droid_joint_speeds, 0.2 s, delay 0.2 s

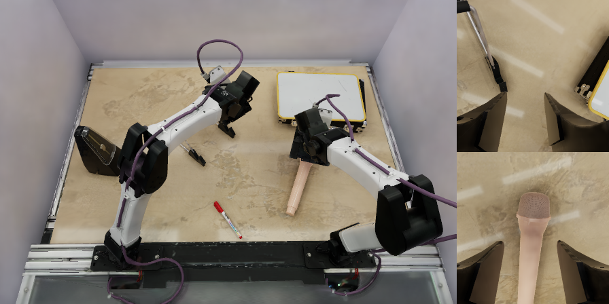R joints 21 79 50 -35 20 32, 289 -240 85, 49 -18 -85, -28 -96 4, 64. L joints -42 123 108 -43 -29 -66, 433 -10 130, 67 4 -74, 42 -85 32, 46. Camera -172 12 959, 48 0 -88, -1 -100 0

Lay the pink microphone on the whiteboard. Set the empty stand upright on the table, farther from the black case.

[0.20, 0.06, 0.01, -0.15, 0.13, 0.25, 0.28, -0.02, -0.10, -0.17, -0.22, -0.06, -0.22, 0.48]
